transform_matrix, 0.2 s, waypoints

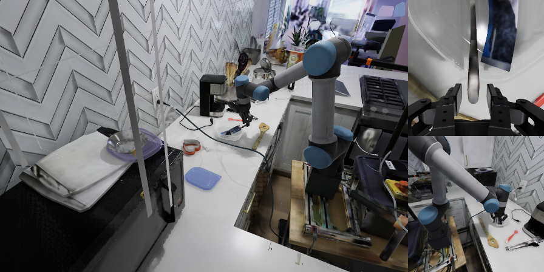R 485 -122 74, -13 -16 -98, 78 -62 0, 30. Camera 159 1153 875, 35 -74 -57, -90 -43 0
matrix: 0.608 0.783 -0.131 0.485 0.766 -0.622 -0.162 -0.122 -0.209 -0.002 -0.978 0.074; gripper: 0.030

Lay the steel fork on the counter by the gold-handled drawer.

matrix: 0.608 0.782 -0.135 0.483 0.766 -0.623 -0.160 -0.122 -0.210 -0.006 -0.978 0.072; gripper: 0.031
